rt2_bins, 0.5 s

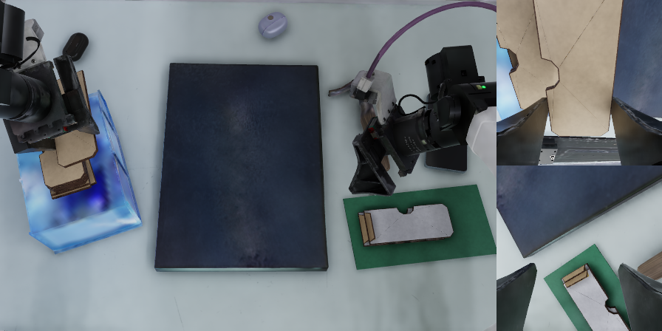R 315 -177 128, 9 68 -73, 83 -46 -33, 83. L 325 267 217, 39 -9 -92, 29 -93 21, 62. Camera -4 2 880, 39 1 -92, 2 -100 0

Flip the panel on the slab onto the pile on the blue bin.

0 111 103 107 85 109 187 3 127 141 105 146 132 132 104
